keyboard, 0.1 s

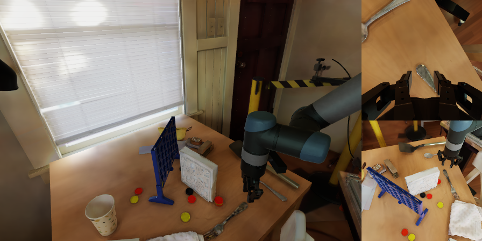R 205 523 430, 0 100 0, 0 0 -100, 36. Camera 591, -3 46 89, 100 6 0

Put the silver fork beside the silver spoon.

> a12 r1 s7 q7
